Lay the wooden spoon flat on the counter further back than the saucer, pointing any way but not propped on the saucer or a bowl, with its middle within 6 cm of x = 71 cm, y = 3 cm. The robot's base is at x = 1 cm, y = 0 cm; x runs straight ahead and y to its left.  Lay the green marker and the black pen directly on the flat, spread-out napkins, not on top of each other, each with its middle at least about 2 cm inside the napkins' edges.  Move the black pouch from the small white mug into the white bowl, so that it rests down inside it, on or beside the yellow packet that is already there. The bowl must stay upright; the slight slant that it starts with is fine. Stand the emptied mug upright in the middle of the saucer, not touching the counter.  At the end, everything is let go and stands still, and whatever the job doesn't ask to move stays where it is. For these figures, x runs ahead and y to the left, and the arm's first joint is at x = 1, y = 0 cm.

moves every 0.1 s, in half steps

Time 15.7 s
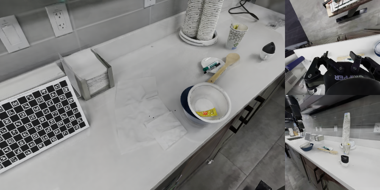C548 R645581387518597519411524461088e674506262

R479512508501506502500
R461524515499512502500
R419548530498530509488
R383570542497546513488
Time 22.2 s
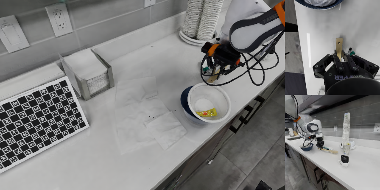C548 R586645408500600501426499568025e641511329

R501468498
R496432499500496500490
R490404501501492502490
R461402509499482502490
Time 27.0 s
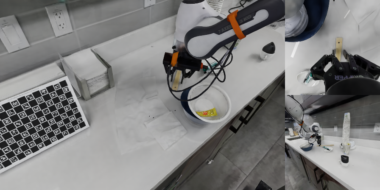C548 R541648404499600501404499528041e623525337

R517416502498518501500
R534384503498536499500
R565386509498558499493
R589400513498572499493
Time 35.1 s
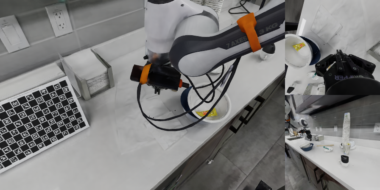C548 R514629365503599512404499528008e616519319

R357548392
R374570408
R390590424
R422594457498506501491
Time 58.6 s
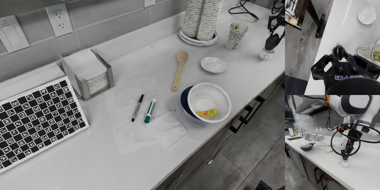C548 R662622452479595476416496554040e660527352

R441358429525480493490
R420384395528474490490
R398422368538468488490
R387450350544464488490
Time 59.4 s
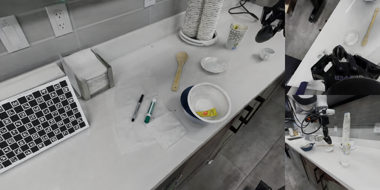C548 R628602423489598513403486519040e659501304

R397494343559458488490
R396488352559460490490
R393484357558462491490
R393480363556464491490
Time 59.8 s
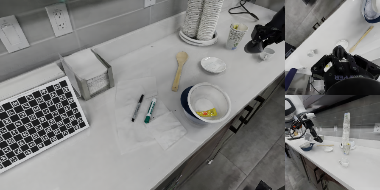C548 R609603402487591538401489493040e663500280

R392480368550468493490
R391478374548470493490
R390478378542476495490
R389476381536480494490
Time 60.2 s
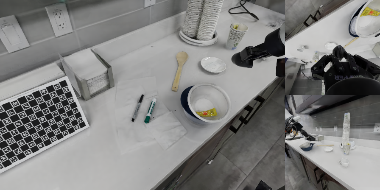C548 R591603381482582555403496474040e663505262

R388482385524490498490
R385486388516496500490
R383508391510500499490
R384528395
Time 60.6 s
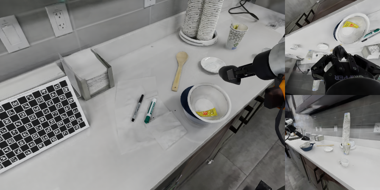C548 R574606363480577561405499469040e661509251

R400558415
R415580440
R441588473
R454584492
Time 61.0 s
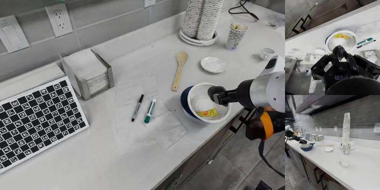C548 R566619352482576563404502471040e651512248

R461562502
R463544502495500505490
R462524498497498505490
R460512496
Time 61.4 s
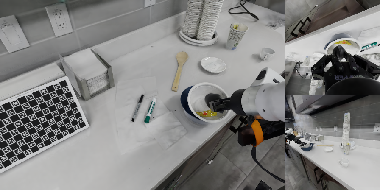C548 R567627353483577562404502472040e641513250

R461502494
R461496494
R462490496
R462488496
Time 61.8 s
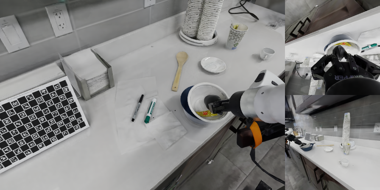C548 R566629353483577562404502472040e640513250

R462488498
R462488498
R468492498
R481496497
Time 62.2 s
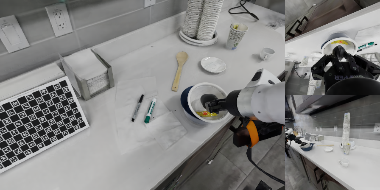C548 R562627353481576562404500471040e639513251

R491500498
hold
hold
hold
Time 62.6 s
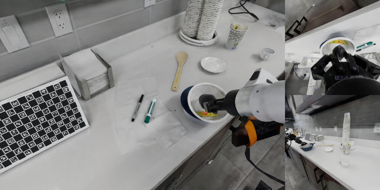C548 R561627353480577561404499470040e639512252

hold
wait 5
R504498499500500500528
R502498499500500500528
R502498499500500500528
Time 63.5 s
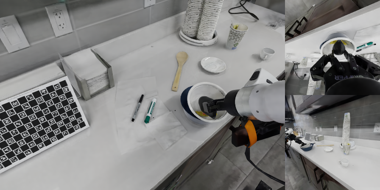C548 R561627353481577561404499471051e639512252

R502498499500500500521
R504474493500500500512
R507450486
R516418483498502501500
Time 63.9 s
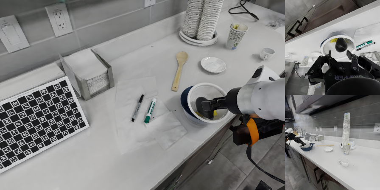C548 R562623352481577561404499472067e644511251

R524398483496502499500
R556406514490508501500
R582424542486512502500
R610456578478520502506
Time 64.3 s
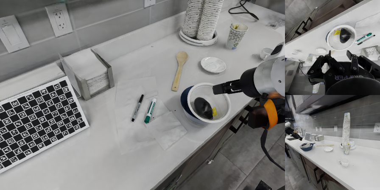C548 R569609355485579559403497478068e660509252

R627486600471524502506
R629510610466530503507
R626524613460532505500
R620534615458534505507
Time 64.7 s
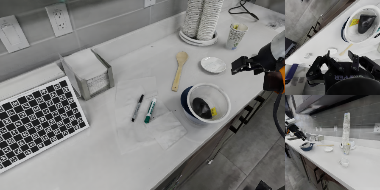C548 R590607372493587549400494496077e663506259

R613536621454536506500
R606534625454536506507
R602534630452538507500
R600536632452536507500
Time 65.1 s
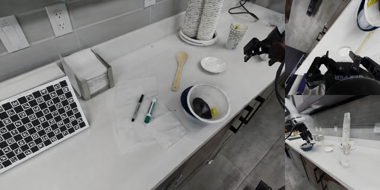C548 R610610390500595532402493519084e660501274

R601538634455536508500
R599540637456534508500
R599540637459532509500
R598540639463528508500
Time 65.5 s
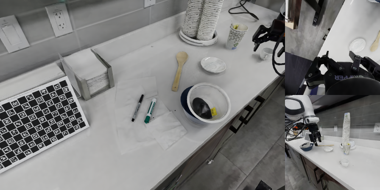C548 R628613408502599513408497539084e657500296

R598540641467524509500
R599542643475516509500
R601542643483508507500
R600550641489502507500
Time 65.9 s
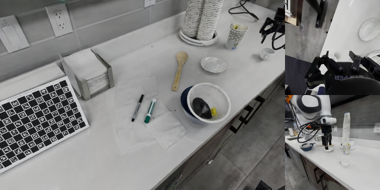C548 R646617428502600503412500548084e658504317

R600556639493500506500
R590570627493498506500
R581582617493496506500
R553586589496496507500
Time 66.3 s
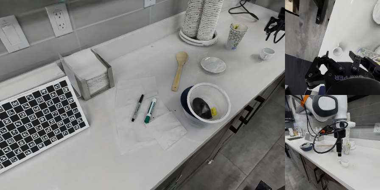C548 R662625445502600502412501548084e660511333

R530584564496496507500
R509568541498498507500
R497552528500498506500
R493532521502498506500
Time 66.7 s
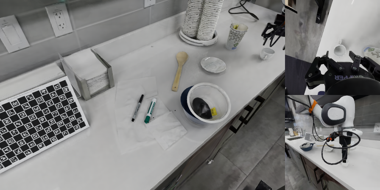C548 R665634449502600499412502548084e661517342

R494520516503498505500
R493514514503498505500
R493512514503498505500
R493512512503498505500
R493512512503498505500
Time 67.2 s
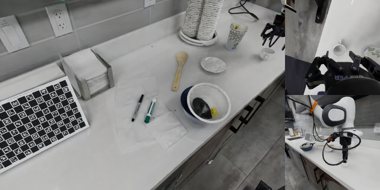C548 R665635450501600500412501548084e661518343

R494512510
R498510507
R501508504
R501502502
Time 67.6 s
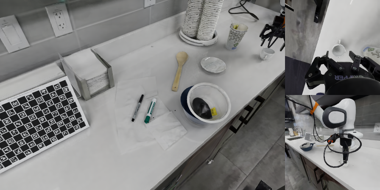C548 R664637451499600500412499547084e661518343

hold
hold
hold
hold
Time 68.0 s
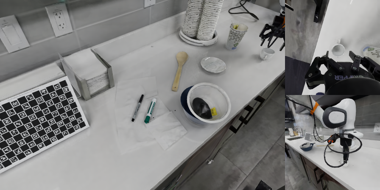C548 R664636451499600501412499547084e661519344

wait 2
R501514498
R502528499
R501538498
R499542498
R499532498
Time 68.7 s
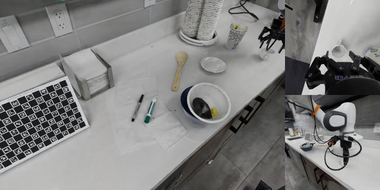C548 R664641451499600500412499547084e661520345

R499522496
R499510496
R499502496
R499500496
R499500496
